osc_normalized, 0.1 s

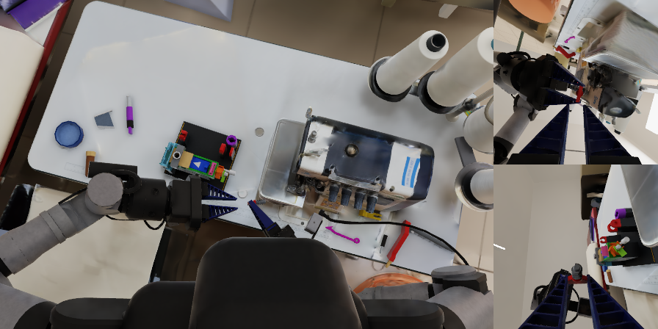R 232 -14 181, 83 56 0, -3 4 -100, 27. L 231 31 200, -3 -91 -42, 96 8 -25, 21. Camera 145 -1 1159, 18 0 -98, 0 -100 0

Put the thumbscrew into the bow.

[0.001, -0.001, -0.005, 0.025, 0.031, 0.002, 1.00, -0.005, 0.005, -0.008, -0.018, 0.013, 0.041, 0.57]
